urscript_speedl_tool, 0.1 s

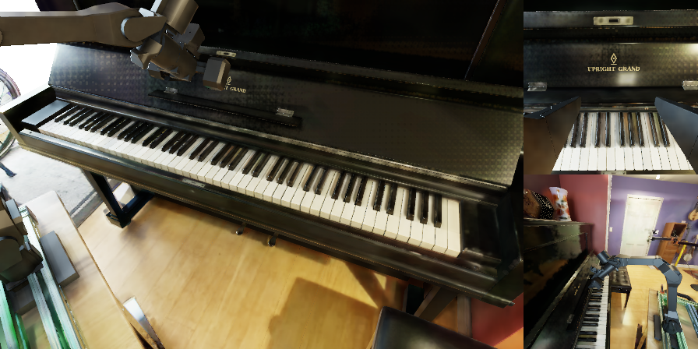R -157 344 668, 28 73 63, 91 1 -41, 86. Camera 550, -4 71 71, 100 6 0

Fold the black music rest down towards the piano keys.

speedl(in_tool([0.006, -0.002, 0.012, 0.00, 0.00, 0.00]), a=5)
rq_move(0)
